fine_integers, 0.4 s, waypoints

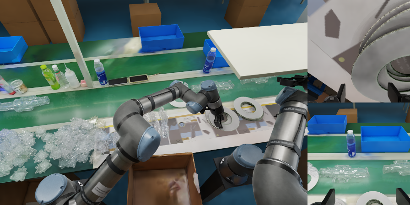R 260 -660 429, 84 0 -54, 0 -100 1, 88. L 265 -461 74, -27 -42 -87, 84 -54 0, 65. Camera -221 47 960, 63 -10 -77, -16 -99 0
25967,-65959,42927,27522,19,15040,8760,26526,-46087,7430,24745,13510,-6647,6550

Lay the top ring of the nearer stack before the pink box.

25967,-65959,42929,27522,19,15040,8760,25519,-47425,4677,24740,13509,-6661,6560
